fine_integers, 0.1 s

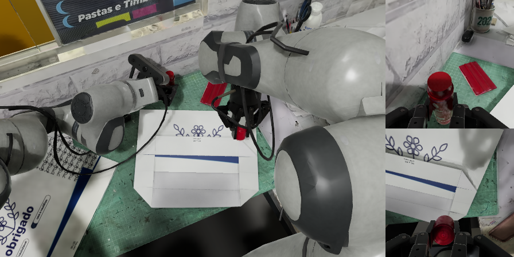R 348 -297 168, -33 16 -93, -24 -97 -9, 30. L 605 -202 96, 32 -73 -60, -92 -39 -1, 30. Camera 19 -14 1019, 41 -18 -89, -41 -91 0
34754,-29680,16782,-29456,3284,5395,3035,60527,-20214,9577,20383,-13506,10200,3024

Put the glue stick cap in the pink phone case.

30117,-34026,14903,-29687,-71,5122,0,61679,-20937,6959,19959,-13526,10487,3
